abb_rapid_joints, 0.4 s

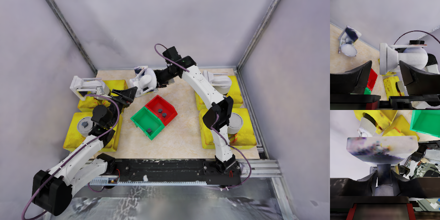R joints 33 125 133 -61 -44 102, 358 95 297, -2 82 -57, -82 -34 -47, 41. L joints -21 52 27 33 -5 -54, 324 163 289, 95 -28 13, -26 -53 80, 82. Camera -111 -23 857, 49 3 -87, 0 -100 -3
T_ROB_R: MoveAbsJ [33.0,124.8,133.2,-61.1,-44.0,102.3], vmax, fine, tool0;
T_ROB_R: g_MoveTo 40.9;
T_ROB_L: MoveAbsJ [-21.3,52.3,27.2,32.6,-4.8,-53.6], vmax, fine, tool0;
T_ROB_L: g_MoveTo 82.2;

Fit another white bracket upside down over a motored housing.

T_ROB_R: g_MoveTo 0.0;
T_ROB_L: MoveAbsJ [-22.7,57.4,29.2,38.3,-6.5,-52.2], vmax, fine, tool0;
T_ROB_L: g_MoveTo 82.4;
